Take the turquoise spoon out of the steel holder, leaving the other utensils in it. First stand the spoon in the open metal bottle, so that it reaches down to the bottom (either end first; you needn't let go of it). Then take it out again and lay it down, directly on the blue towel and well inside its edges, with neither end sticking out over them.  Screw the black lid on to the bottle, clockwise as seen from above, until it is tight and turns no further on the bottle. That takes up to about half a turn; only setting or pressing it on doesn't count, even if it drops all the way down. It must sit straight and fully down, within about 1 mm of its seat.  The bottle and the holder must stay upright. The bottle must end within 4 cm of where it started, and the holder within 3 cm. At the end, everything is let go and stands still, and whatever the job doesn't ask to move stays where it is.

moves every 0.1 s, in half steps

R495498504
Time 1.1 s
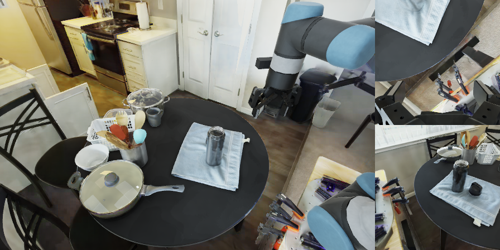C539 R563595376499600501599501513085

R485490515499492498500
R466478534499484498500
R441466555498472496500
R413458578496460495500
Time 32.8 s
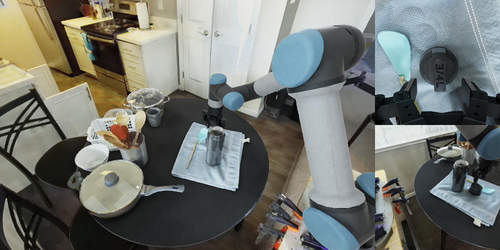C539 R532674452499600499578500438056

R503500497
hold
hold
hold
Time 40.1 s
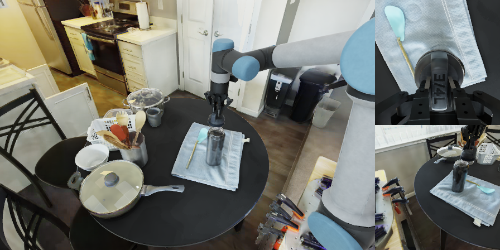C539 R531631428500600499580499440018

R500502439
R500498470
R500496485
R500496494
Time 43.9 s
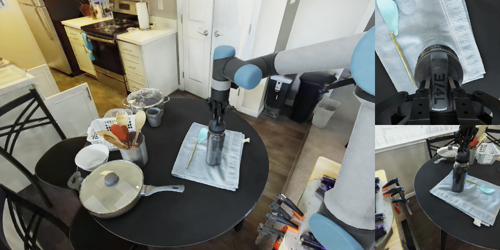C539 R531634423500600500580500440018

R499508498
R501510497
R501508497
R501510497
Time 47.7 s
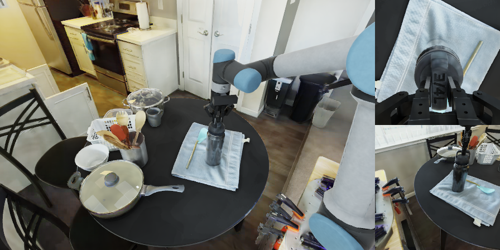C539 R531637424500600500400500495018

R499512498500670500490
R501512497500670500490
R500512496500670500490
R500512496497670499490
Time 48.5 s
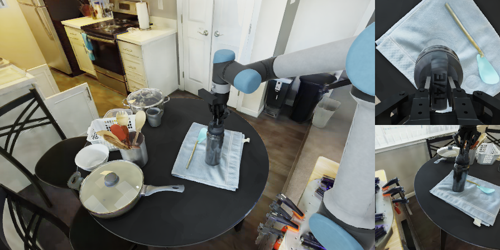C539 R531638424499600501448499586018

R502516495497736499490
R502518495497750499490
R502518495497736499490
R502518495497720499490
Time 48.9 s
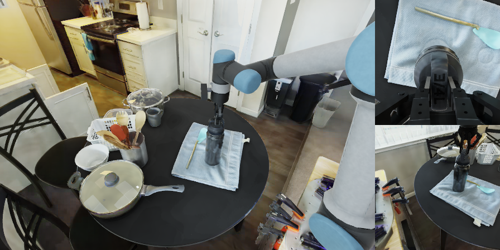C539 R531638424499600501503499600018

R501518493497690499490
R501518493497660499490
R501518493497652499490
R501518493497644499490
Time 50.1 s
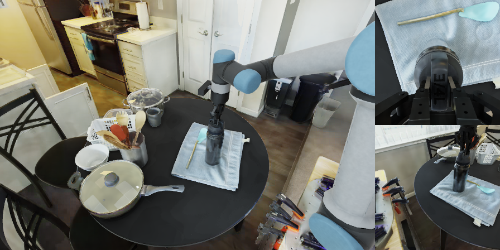C539 R531638424500600501548500588018

hold
hold
hold
hold
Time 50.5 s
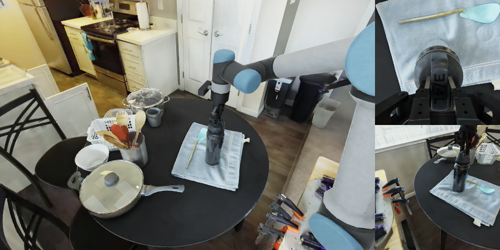C539 R531638424500600500546500589018

hold
R500498500500506500490
R500500500500510500490
R500502500500524500490
R500504500500536500490
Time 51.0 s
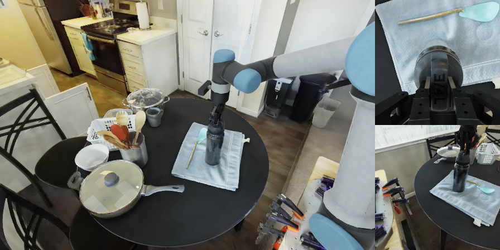C539 R531638424500600500550500587018

R500506500500554500490
R500508500500568500490
R500508500500578500490
R499510498500586500490
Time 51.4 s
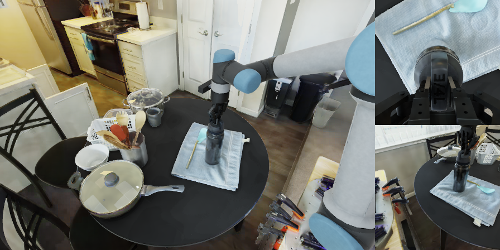C539 R531638424499600501567500574018

R501512497498582501490
R501514497498574501490
R501514497498558501490
R501516497497542499490
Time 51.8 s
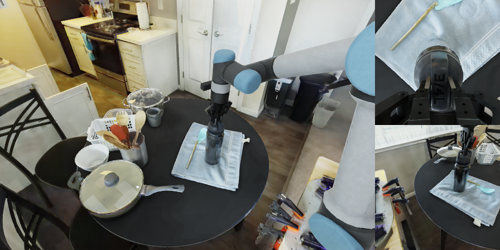C539 R530638424499600501587500548018

R501516497499528498490
R501516497499516498490
R503516497499508498490
R502516495
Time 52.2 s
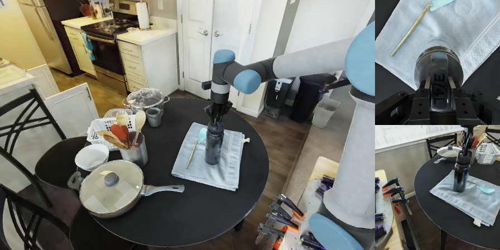C539 R530638425499600502592500538018

R502516495
R504516494
R504516494
R504516494
R500500500500500500490
hold
R500498500
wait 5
R500500500500500500526
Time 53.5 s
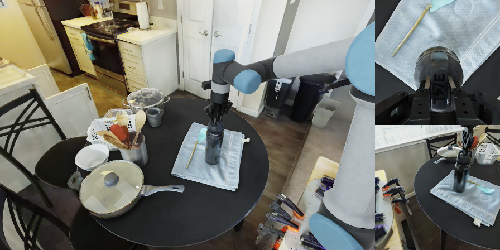C539 R530638425499600502593500538018

R500500500500500500526
R500500500500500500526
R500500500500500500526
R500500500500500500519
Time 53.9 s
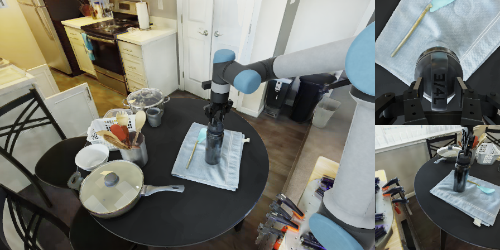C539 R530638425499600502593500538042

hold
hold
hold
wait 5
R500480500500500500512
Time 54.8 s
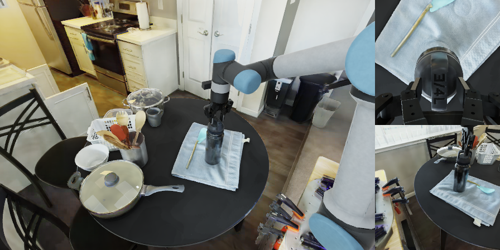C539 R530638425499600502593500538044

R500460500500500500512
R500426500500500500527
R500398500500500500527
R500372500500500500530
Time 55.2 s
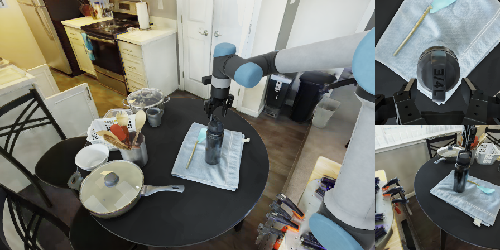C539 R530630425499600502593500538062

R500356500500500500529
R501384497500500500516
R501418497500500500514
R501452497
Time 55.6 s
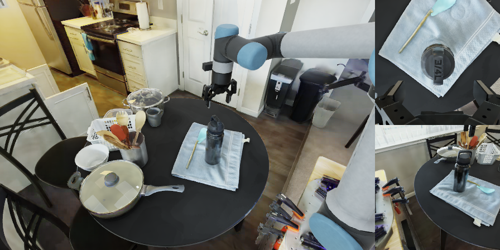C539 R530616425499600502593500538085

R500476500
R500488500
R500496500
hold
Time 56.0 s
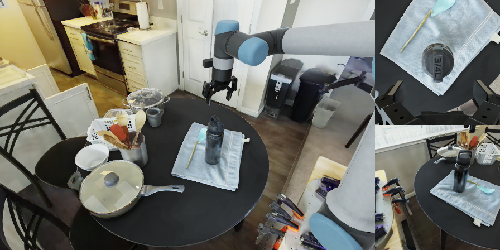C539 R530614425499600502593500538085

hold
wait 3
R500504500
hold
hold
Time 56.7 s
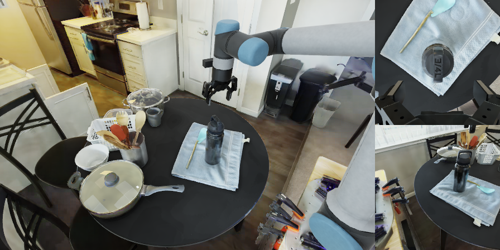C539 R530614425499600502593501538085

hold
hold
hold
hold
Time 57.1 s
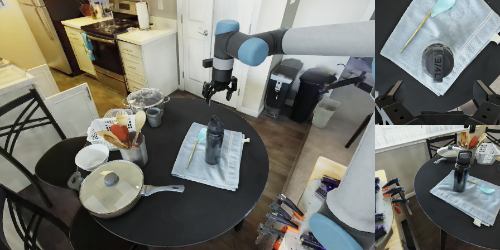C539 R530614425499600502593501538085

hold
hold
hold
hold
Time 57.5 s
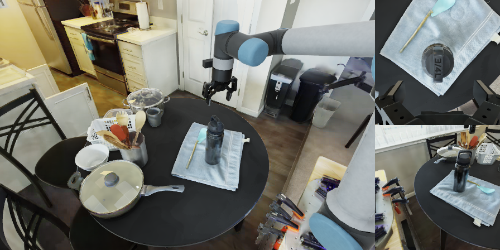C539 R530614425499600502593500538085

hold
hold
hold
hold
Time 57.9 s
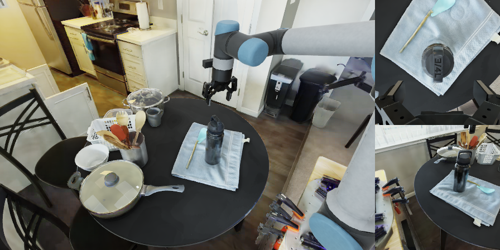C539 R530614425499600502593500538085

done
